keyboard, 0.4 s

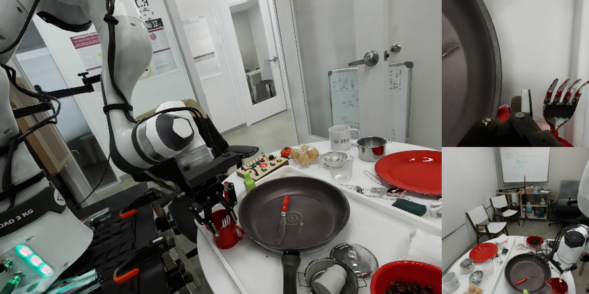R -102 383 448, 17 94 -30, -86 -1 -52, 48. Camera 498, -10 35 93, 96 28 0

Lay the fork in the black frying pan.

> w1
